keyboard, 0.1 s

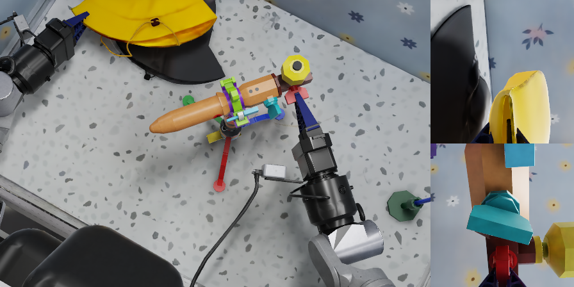R 152 1005 273, -34 -1 94, 2 -100 0, 9. L -291 1199 524, 54 26 80, 15 -97 21, 11. Camera 1317, 0 98 18, 100 0 0

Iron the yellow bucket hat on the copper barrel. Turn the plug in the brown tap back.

R> x9 L> r3 x11
